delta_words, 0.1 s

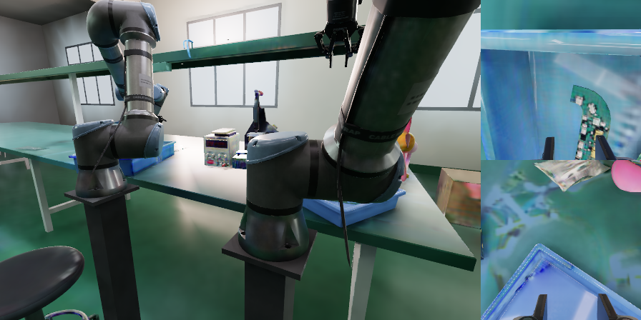R 296 -115 740, 21 88 42, 88 1 -47, 40. L -566 204 1263, -44 88 -15, 89 42 -16, 32. Camera 302, 0 25 97, 100 0 0

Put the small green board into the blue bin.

done
